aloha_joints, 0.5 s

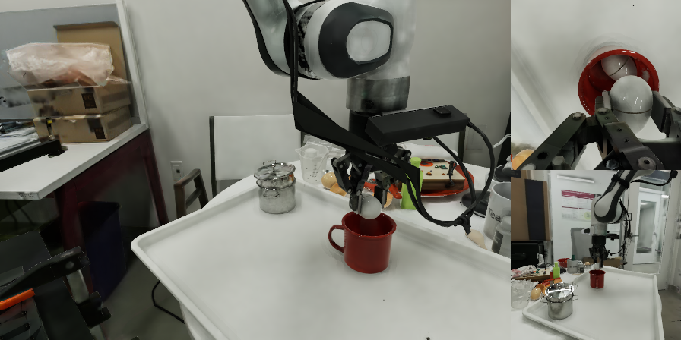R joints -4 42 -5 -106 4 147 -77, 624 -97 126, -2 1 -100, -91 42 2, 39. Camera 158 -371 423, 58 71 -39, 75 -66 -7
[-0.077, 0.733, -0.086, -1.843, 0.072, 2.566, -1.337, 0.45]

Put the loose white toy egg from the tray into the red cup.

[-0.085, 0.845, -0.078, -1.791, 0.073, 2.643, -1.337, 0.00]
